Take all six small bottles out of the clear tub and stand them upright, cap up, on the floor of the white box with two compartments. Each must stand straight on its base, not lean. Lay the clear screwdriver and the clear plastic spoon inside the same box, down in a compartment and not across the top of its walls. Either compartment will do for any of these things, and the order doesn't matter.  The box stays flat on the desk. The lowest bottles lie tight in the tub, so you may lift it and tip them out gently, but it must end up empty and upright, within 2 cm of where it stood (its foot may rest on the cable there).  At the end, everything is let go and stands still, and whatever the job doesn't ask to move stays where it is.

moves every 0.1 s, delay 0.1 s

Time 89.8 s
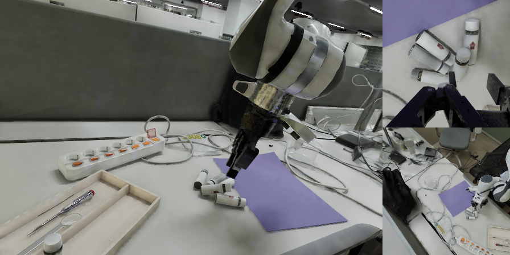C521 R538569369479598502490500401047e576415306

R497505502
R497504502
R497504502
R498504501
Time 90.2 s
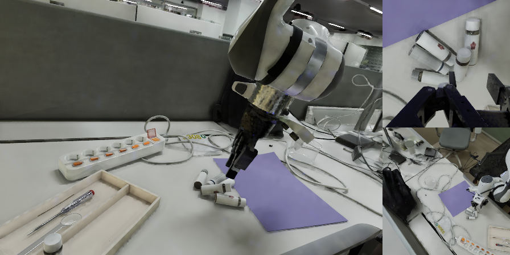C521 R538570369480598503489500401047e576415306

R499503501
hold
hold
hold
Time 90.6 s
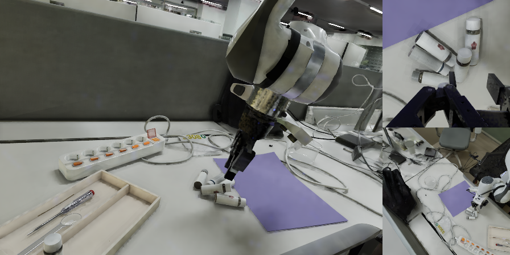C521 R538571369480598503488501401047e575416307

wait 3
R499504500
R498509500
R498517500
R497522500
R497523501
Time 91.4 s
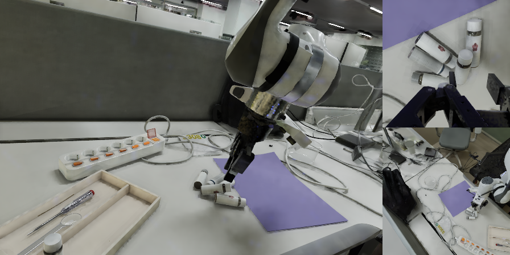C521 R538573369481598504488501401047e575417309

R497522502
R497518502
R498515502
R498510502
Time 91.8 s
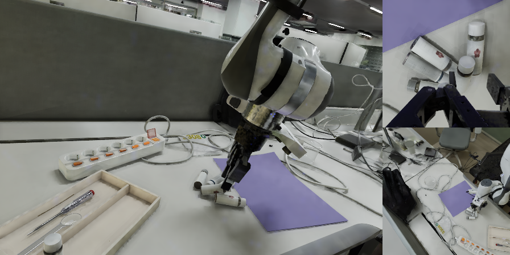C521 R537578369481598503488501401047e575420315

R498509502
R498509502
R499510502
R499509501
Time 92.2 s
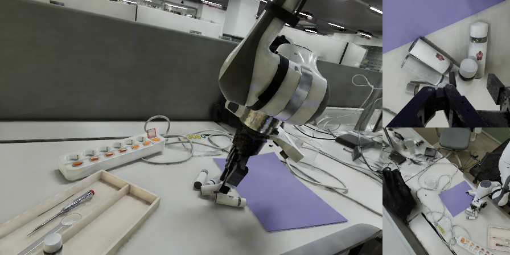C521 R537581369481598503487501401047e575422318

R499506501
R499504501
R500502501
hold
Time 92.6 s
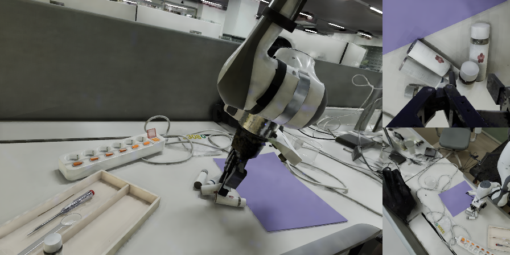C521 R537583369480598503487501401047e575424320

hold
hold
R500501501500500499460
R500501501500500499460
R499500500500500500460
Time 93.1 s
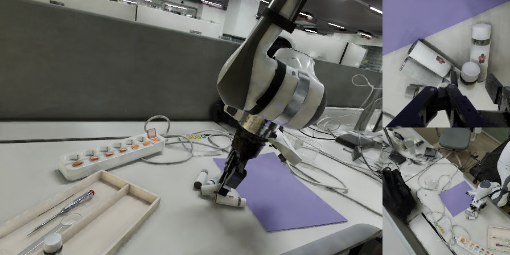C521 R537583370481598503487501401038e575424320

R499500499499500500467
R500499499499501500477
R500499499499501500478
R500499499499501500478
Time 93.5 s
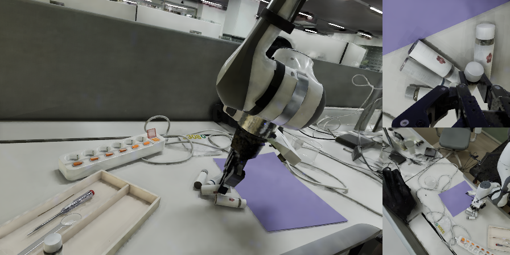C521 R537583370481598503488501401022e575424320

R500499499499501500478
hold
hold
hold
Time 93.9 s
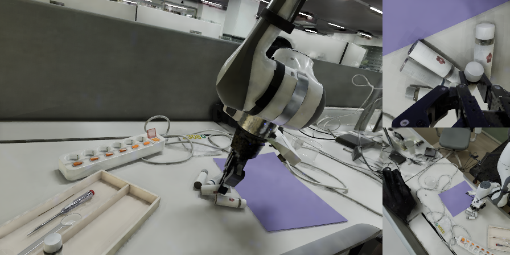C521 R537583370481598503487501401022e575424320

hold
R500496500
R500494499
R500480499
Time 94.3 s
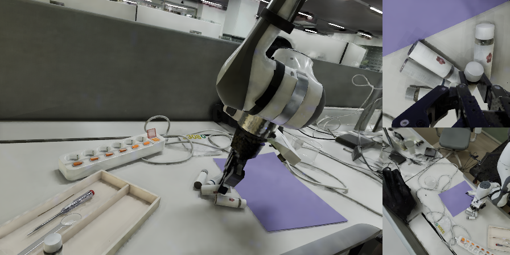C521 R537583370481598503486500401022e575424320

R500467499
R498451498500501499490
R497440495499502498490
R490444486495508495490
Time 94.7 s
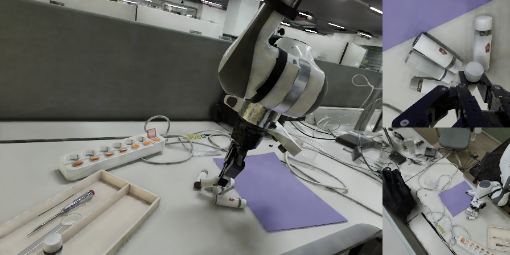C521 R535576371480598501485498401022e574420314

R485452477491513492490
R474469466485521487490
R464483460481527485490
R454492458476533482490
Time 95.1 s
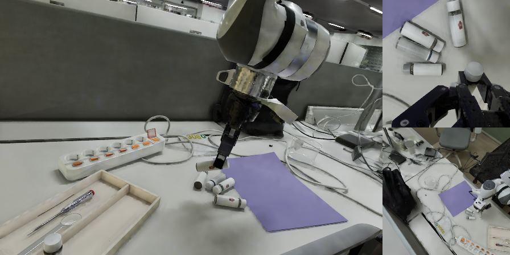C521 R529564365488599492471489405022e571414301

R447497459474537481490
R443501462472539481490
R441505464471539481490
R439508464470540481490
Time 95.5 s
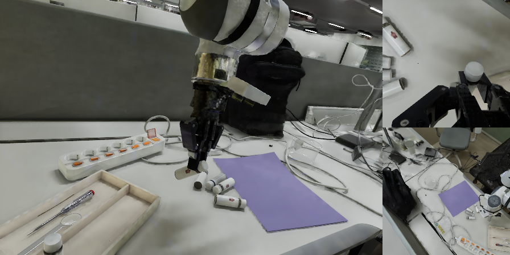C521 R514560350501595469435477428022e566415302

R435509463469541482490
R432509462468541483490
R430507461468541483490
R432506462469540484490
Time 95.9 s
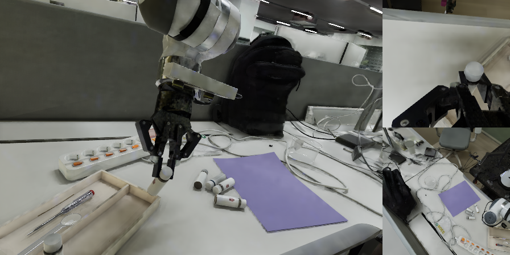C521 R500560339502584445410478463022e560422312

R433504463470539485490
R442504469474533487490
R450504474477528490490
R462505482483520494490
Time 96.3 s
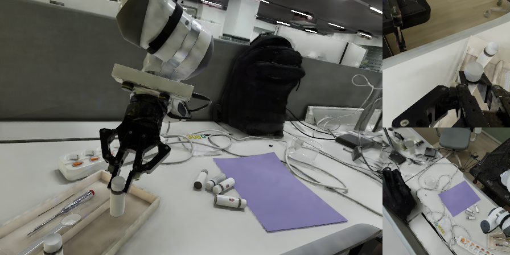C521 R482562326489565425401493509022e553432321

R471505488488514497490
R480505493492509499490
R484504496495506501490
R486502497496504502490
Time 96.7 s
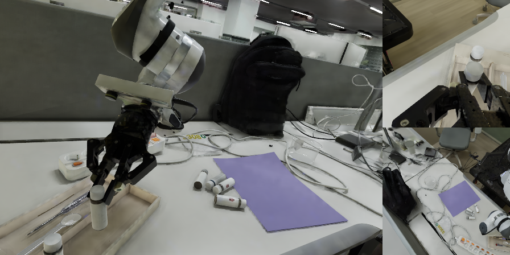C521 R476565323483558420402501521022e550437325

R487500498497504503490
R487499498497503503490
R488498497497503503490
R488498497497503503490
